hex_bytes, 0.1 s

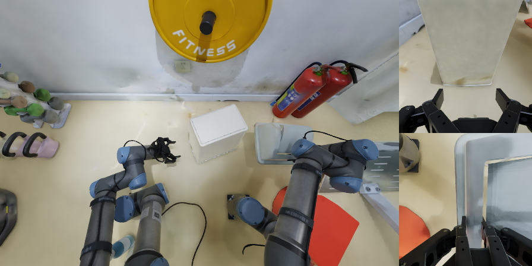R 493 776 177, -28 95 12, -1 -13 99, 24. L -117 860 242, 71 64 27, 36 0 -93, 88. Camera 1022, 1 93 37, 100 -1 0

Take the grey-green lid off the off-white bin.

7748009278477A7812FEF800800800800800800000
